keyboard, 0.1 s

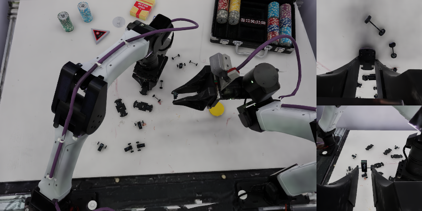R 50 609 272, -99 -8 -8, -8 -1 100, 28. L -37 786 399, 5 99 10, 92 -1 -39, 28. Camera 803, 0 93 37, 100 0 0

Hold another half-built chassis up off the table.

R> d1 x27 L> r9 s3 i1 e1 l1 x28
